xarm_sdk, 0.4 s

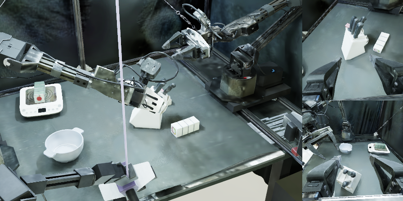R 15 -177 260, 5 100 -6, 100 -5 2, 63. L -83 -35 175, 61 -55 -57, -76 -60 -24, 63. Camera -1076 450 910, 74 -38 -56, -46 -89 0
right.set_servo_cartesian([15.4, -177.5, 260.4, 160.5, -86.0, 106.8])
right.set_gripper_position(850)
left.set_servo_cartesian([-82.6, -34.9, 174.5, -156.7, -51.8, -70.5])
left.set_gripper_position(845)

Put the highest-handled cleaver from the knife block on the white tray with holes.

right.set_servo_cartesian([15.3, -177.4, 260.3, 160.2, -86.1, 107.1])
left.set_servo_cartesian([-103.2, -48.2, 187.5, -149.3, -55.4, -78.3])
